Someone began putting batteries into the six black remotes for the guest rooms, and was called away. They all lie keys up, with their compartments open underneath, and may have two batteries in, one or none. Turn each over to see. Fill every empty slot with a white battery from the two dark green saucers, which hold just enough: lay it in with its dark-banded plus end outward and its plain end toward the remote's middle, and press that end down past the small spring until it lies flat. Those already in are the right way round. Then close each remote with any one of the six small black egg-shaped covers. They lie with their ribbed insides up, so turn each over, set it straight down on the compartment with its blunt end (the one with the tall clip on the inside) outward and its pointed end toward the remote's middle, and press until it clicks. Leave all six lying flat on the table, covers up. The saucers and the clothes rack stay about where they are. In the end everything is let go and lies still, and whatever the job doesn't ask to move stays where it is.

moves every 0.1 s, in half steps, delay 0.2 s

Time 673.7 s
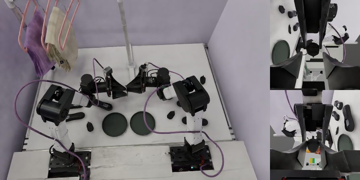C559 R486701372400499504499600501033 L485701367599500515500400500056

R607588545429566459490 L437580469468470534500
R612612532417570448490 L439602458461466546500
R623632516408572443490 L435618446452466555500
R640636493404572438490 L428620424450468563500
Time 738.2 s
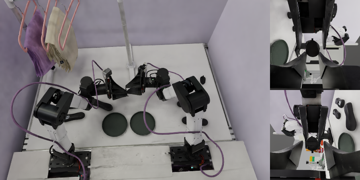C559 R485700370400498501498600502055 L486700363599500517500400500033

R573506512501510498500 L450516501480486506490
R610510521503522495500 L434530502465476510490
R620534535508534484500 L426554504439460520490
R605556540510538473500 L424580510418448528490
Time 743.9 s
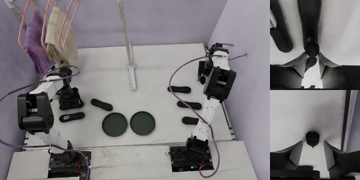C559 R606740408502599516598501479055 L413734367487599500480497598033

L506516487495504497490
L507514490495504497490
L504510493
L504504498
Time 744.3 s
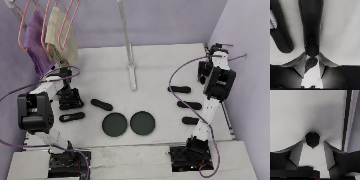C559 R606741408503599516598501479055 L413736366488599499481499598033

hold
hold
R500498500499500502467 L501500498500500500516
R500498500499500502467 L501500498500500500516
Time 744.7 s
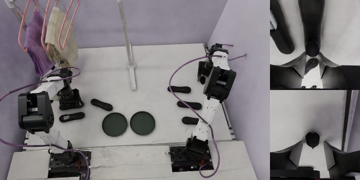C559 R606741408503599516598501479055 L414736365489599498482499598033

R500498500499500502477 L501500498500500500513
R498498499499500502492
R498498499499500502492 L499498502
R498498499499500502491
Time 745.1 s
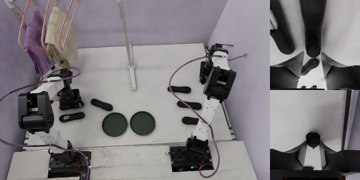C559 R606741408503599516598501479032 L414737365489599498482500598048

L499498502
L499498502
hold
L497492501
L497484501
L491470499501500498500
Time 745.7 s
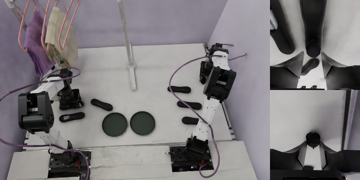C559 R606740408503599516598501479032 L414737365489599498482500598048

R500504500 L484456499501502496500
L477446499502502494500
L472440503504504493500
L483450501503504495500
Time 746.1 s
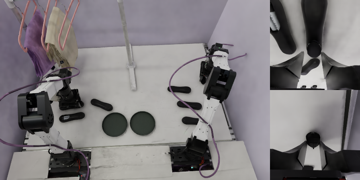C559 R606740408503599516598501479032 L412736365490599497482501598048

L494462498502506497500
L503472499
L504474501
L504474505
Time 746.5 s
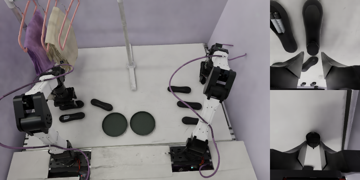C559 R606741408502599515598501479032 L409732364492600497482501598048

L503474507
L503478507
L502484504
L503494499
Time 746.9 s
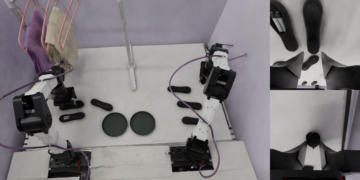C559 R606741408502599515598501479032 L409731364492600497483502599048

hold
hold
hold
hold
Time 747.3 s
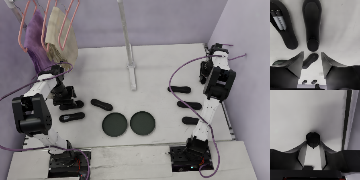C559 R606741408502599515598501479032 L409729365492600499483500599048

L500502500500500500460
L500502500500500500460
L500502500500500500464
L500502500500500500492
hold
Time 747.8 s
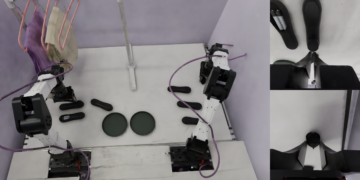C559 R606741408502599515598501479032 L409729365492600499483500599004

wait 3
L500508500
L500514500
L500528500
L501542498
L502546497
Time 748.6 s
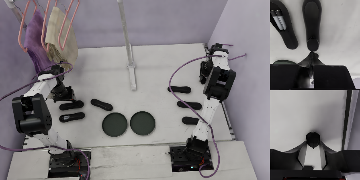C559 R606741408502599515598501479032 L409729365492600499483500599000

L501546498
L500546500
L501548498
L500556488496498499500
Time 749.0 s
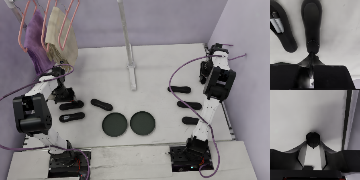C559 R606741408502599515598501479032 L409732365492600500483499599000

L501562479491498499500
L504564469487498498500
L504564457479498499500
L503550466482498498500
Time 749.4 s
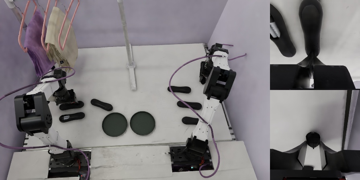C559 R606741408502599515598501479032 L409736365492600500483498599000

L500536474486498500500
L500520486490498501500
L498502496494498501500
L498504496
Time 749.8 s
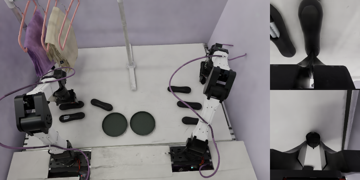C559 R606741408502599515598501479032 L410736365493600501483498599000

L498506496
L498506499
L498506499
L498506499
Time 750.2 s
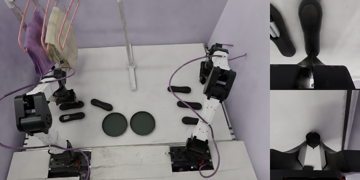C559 R606741408502599515598501479032 L410736365493600501484498599000

L497506498
L497506498
L497506498
L497506498
L497506498
L497506498
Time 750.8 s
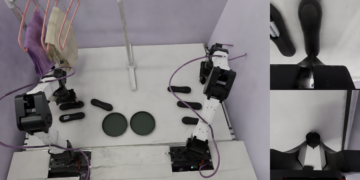C559 R606741408502599515598501479032 L410736365493600500484499599000

L497506498
L497504498
L497504498
L497504498
L497504498
R500484500 L498490499500500500540
R498466499 L499478497503500499540
R483442494506502502490 L508462498510504495540
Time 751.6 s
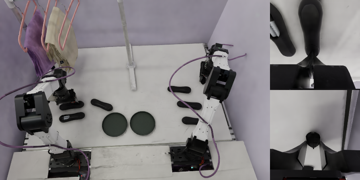C559 R606741408502599516598501479032 L410736365493600499483499599000

R466424483510504507490 L521444501519506489532
R448420507529512514490 L540422505536510478528
R439412539552518519490 L559406505550516468516
R416406560569520530490 L581406519563526455500
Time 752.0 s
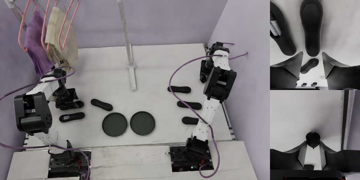C559 R605737408501598518597503477032 L410734365493600501483498599061

R392406563576518540490 L594410542574536448500
R362402539573514552490 L603408562585544443500
R345394521571510560490 L606398569595548442500
R332388498565502569490 L603386562600552446500
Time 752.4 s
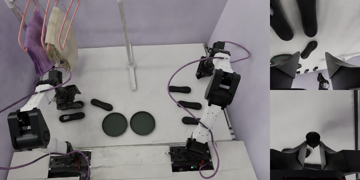C559 R594728411492591542593522471032 L419723365511596524488477597069

R326384482560496572490 L598374552602554449500
R323388468555490576490 L592374538600556455500
R322390458549484579490 L588378526599556462500
R324392452543476580490 L585386512596558467500
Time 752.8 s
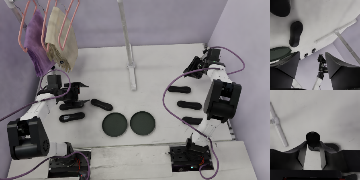C559 R571717406469571563580555478032 L432715372538577551494447585069

R325390446541470579490 L584388502596558469500
R328392438537462579490 L581390493594558473500
R329392429534458577490 L578398486592558476500
R334394421529450573490 L576410478588560478500
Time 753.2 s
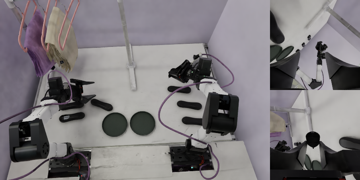C559 R545707398442544569556583494032 L442707374559551562499423564069

R340398413525446568490 L575418472586562482500
R327428395507434562490 L575424465585564483500
R315466380491426554490 L574426460584566485500
R320502381479426539490 L583448461574568486500
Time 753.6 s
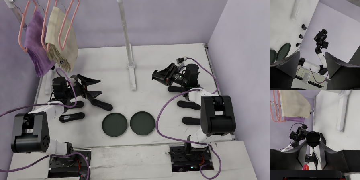C559 R523698389420517558527596510032 L451701374575529560501409542069

R339520388477432528490 L593470467564570486500
R395512423484454518490 L595478478555564488500
R437496454494472513490 L592478483550556489500
R474480478503486509490 L573470483544540491500
